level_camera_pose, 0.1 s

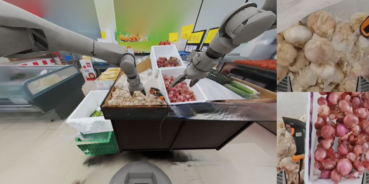R 287 241 459, -2 86 51, 100 0 4, 119. L 5 379 546, 17 89 42, 99 -13 -11, 105. Base. Camera 474, 0 54 84, 100 0 0
R572560365498586551600500504119 L501595387517589542599487489105 B500500500

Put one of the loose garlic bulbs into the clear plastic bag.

R572560365498586551600500503119 L502597388517589542599487490097
